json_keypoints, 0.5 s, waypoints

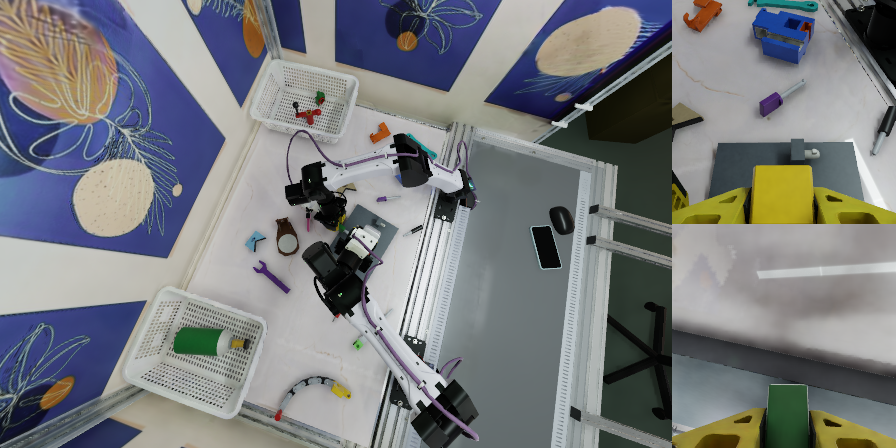R 349 -60 45, -38 31 -87, -24 -94 -23, 14. L 257 -28 185, -23 -84 -49, -97 26 0, 22. Camera 293 115 847, 8 -22 -97, -95 -31 -1
{"right": {"points": [394.2, -97.2, 150.0, 352.9, -44.3, 49.1, 344.7, -76.2, 41.4]}, "left": {"points": [283.7, 72.7, 244.2, 236.4, -22.9, 185.3, 276.9, -33.7, 185.2]}}

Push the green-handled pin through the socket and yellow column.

{"right": {"points": [374.4, -85.5, 153.2, 328.1, -46.8, 49.0, 323.2, -66.0, 46.0]}, "left": {"points": [283.9, 72.7, 244.4, 247.0, -25.6, 185.5, 266.3, -30.8, 185.4]}}
